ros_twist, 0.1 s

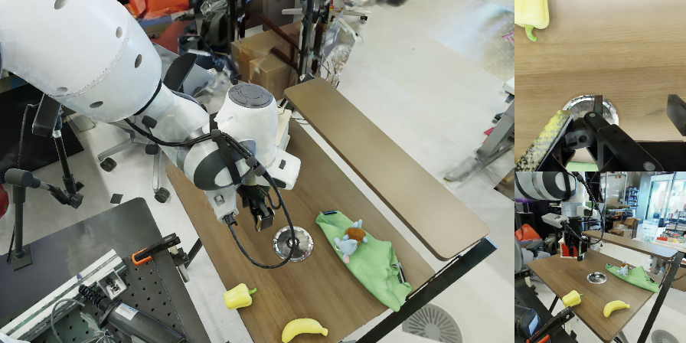R 530 97 116, 0 0 -100, 3 100 0, 65. Camera 336 -286 807, 30 55 -78, 88 -47 0

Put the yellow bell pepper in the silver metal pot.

twist: {linear: {x: -0.174, y: -0.222, z: -0.066}, angular: {x: 0.00, y: 0.04, z: -0.46}}
gripper: {position: 0.066}
